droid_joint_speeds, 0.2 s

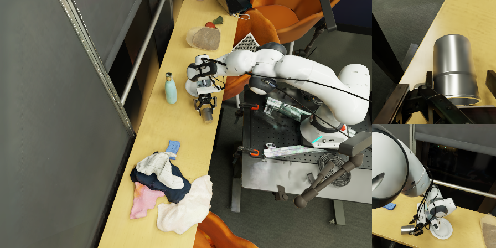R joints -11 81 -20 -66 56 100 14, 545 -120 32, -21 68 -70, 94 34 5, 71. Camera 520 635 1394, 9 -44 -89, -99 -17 -1

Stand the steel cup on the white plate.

[-0.03, -0.02, 0.05, -0.01, -0.06, 0.03, 0.02, 0.18]
